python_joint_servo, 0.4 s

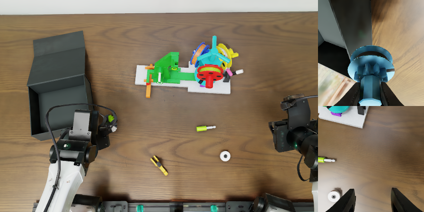R joints -16 51 50 -56 -16 -22, 233 -270 214, 57 11 -81, 19 -98 0, 35. L joints -6 59 35 -49 -32 74, 204 322 124, 29 51 -81, -89 -16 -42, 19. Camera 42 40 915, 33 2 -94, 0 -100 -2
right.servo_j([-0.283, 0.899, 0.879, -0.985, -0.284, -0.390])
right.gripper.move(0.035)
left.servo_j([-0.110, 1.036, 0.617, -0.858, -0.551, 1.289])
left.gripper.move(0.019)

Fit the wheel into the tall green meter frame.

right.gripper.move(0.036)
left.servo_j([-0.484, 1.075, 0.580, -0.717, -0.833, 0.915])
left.gripper.move(0.000)
